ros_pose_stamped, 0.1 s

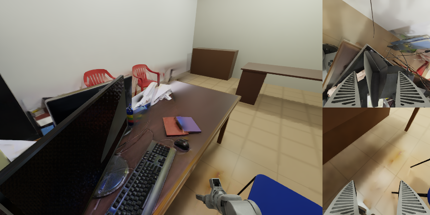R 448 -245 -173, 52 -3 -85, -1 -100 3, 119. L -216 666 270, 21 17 -96, 18 96 21, 107. Base. Camera 46 27 670, 86 0 -50, 0 -100 0
right_pose: {position: {x: 0.4476, y: -0.2449, z: -0.1735}, orientation: {x: 0.963, y: 0.001, z: 0.270, w: 0.014}}
right_gripper: {position: 0.1187}
left_pose: {position: {x: -0.2157, y: 0.6659, z: 0.2698}, orientation: {x: 0.099, y: 0.986, z: 0.098, w: 0.097}}
left_gripper: {position: 0.1074}
base: {forward: 0.0000, left: 0.0000, turn_left: 0.000}

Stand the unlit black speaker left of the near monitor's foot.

right_pose: {position: {x: 0.4476, y: -0.2449, z: -0.1734}, orientation: {x: 0.963, y: 0.001, z: 0.270, w: 0.014}}
left_pose: {position: {x: -0.2139, y: 0.6676, z: 0.2627}, orientation: {x: 0.099, y: 0.986, z: 0.097, w: 0.097}}
left_gripper: {position: 0.1083}
